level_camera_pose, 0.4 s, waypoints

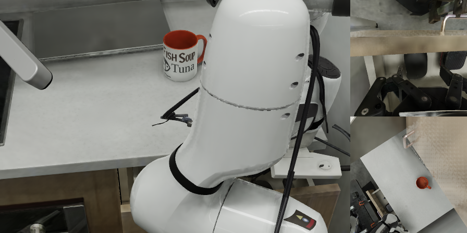R 202 898 760, -16 99 4, -98 -15 -13, 75. Camera 990, 0 67 74, 100 0 0
R551724440484599504402485487075

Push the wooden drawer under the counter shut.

R558707432489599500401489488075
